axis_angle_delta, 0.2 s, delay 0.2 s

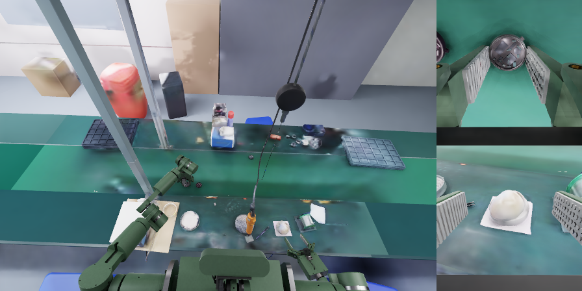R 296 -369 94, 88 24 -42, 26 -96 0, 82. L 641 263 16, 14 2 -99, -9 100 1, 39. Camera -48 38 1249, 64 1 -77, 3 -100 1

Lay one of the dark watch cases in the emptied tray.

right position: 0.0 0.0 0.0; rotation: -0.80 -0.42 0.42 0.1; gripper: 8.5
left position: 0.0 0.0 0.0; rotation: 0.45 -0.07 -0.89 0.1; gripper: 3.3
